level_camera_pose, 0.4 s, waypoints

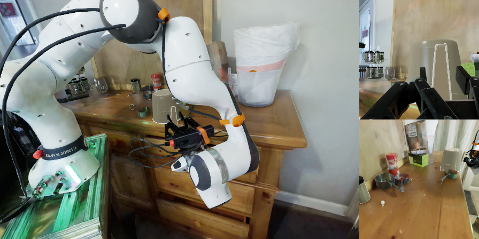R -50 296 612, -35 -41 84, 92 1 38, 45. Camera 347, -4 45 89, 100 10 0
R488574403465459584592501538045

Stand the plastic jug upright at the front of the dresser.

R490575403465458584592500539044
